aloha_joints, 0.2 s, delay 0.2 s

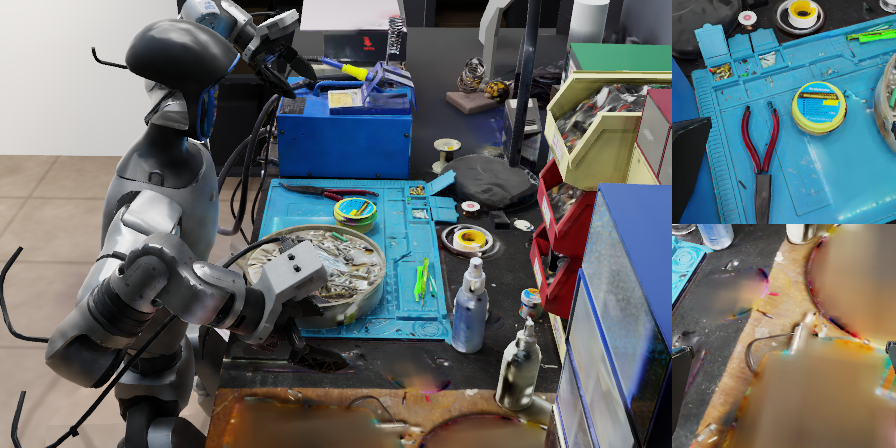R joints 12 -75 -72 -22 76 81 33, 231 -272 164, 74 34 -58, 38 -92 -5, 82. L joints 71 78 140 -15 -71 87 -57, 160 283 235, 77 -28 -58, -34 -94 2, 82. Camera 269 -923 729, -4 84 -54, 100 4 0
[1.235, 1.360, 2.437, -0.255, -1.238, 1.520, -0.997, 1.00, 0.207, -1.302, -1.253, -0.376, 1.324, 1.410, 0.574, 1.00]

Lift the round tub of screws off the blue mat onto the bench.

[0.900, 1.217, 2.084, -0.545, -1.581, 1.380, -0.696, 0.90, 0.134, -1.268, -1.084, -0.594, 1.650, 1.257, 0.239, 0.91]
